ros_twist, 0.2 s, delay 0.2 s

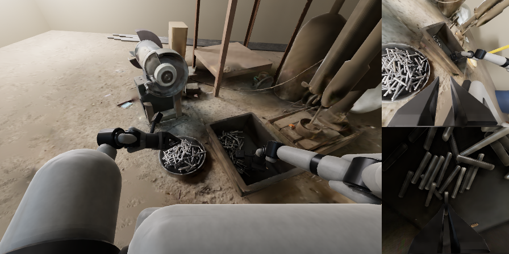R 467 -253 18, 2 9 -100, 96 -27 0, 7. L 466 117 247, 32 -83 -45, -48 -56 68, 23. Base. Camera 65 59 748, 69 0 -72, 0 -100 0

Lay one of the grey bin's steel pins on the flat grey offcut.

right_twist: {linear: {x: -0.002, y: 0.016, z: 0.016}, angular: {x: 0.03, y: -0.01, z: 0.01}}
right_gripper: {position: 0.000}
left_twist: {linear: {x: 0.000, y: 0.000, z: 0.000}, angular: {x: 0.00, y: 0.00, z: 0.00}}
left_gripper: {position: 0.024}
cmd_vel: {linear: {x: 0.000, y: 0.000}, angular: {z: 0.00}}
